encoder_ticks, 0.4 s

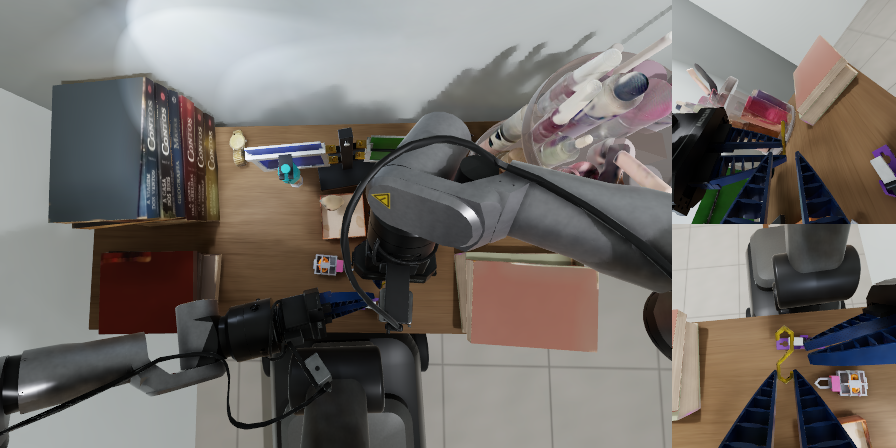R joints -81 -44 87 -85 68 -82 -29, 254 -96 136, -52 5 -85, 11 99 -1, 16. L joints -47 50 -101 -102 -128 32 -17, 228 -59 141, 15 -98 -15, -52 4 -85, 22. Camera 319 -39 700, 7 4 -100, -5 -100 -5
1127,1552,3041,1085,2821,1118,1721,16,1515,2619,904,882,593,2417,1853,22

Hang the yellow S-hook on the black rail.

1126,1552,3041,1085,2821,1117,1721,0,1526,2611,923,876,607,2391,1874,21
